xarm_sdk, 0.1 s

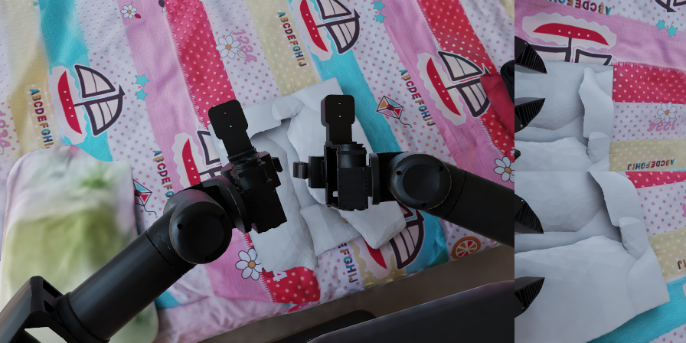R 385 -148 79, 38 -1 -93, -27 -96 -10, 49. L 419 -16 140, 47 -8 -88, 1 -100 9, 27. Camera 160 54 929, 29 -10 -95, -34 -94 0
right.set_servo_cartesian([385.4, -147.8, 79.3, -174.0, -21.4, -17.8])
right.set_gripper_position(442)
left.set_servo_cartesian([418.9, -16.1, 139.9, 174.1, -28.0, 3.1])
left.set_gripper_position(245)

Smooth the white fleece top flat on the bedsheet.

right.set_servo_cartesian([364.5, -148.6, 80.6, -173.2, -17.2, -26.5])
right.set_gripper_position(452)
left.set_servo_cartesian([418.7, -16.0, 139.6, 174.0, -28.0, 3.2])
left.set_gripper_position(252)
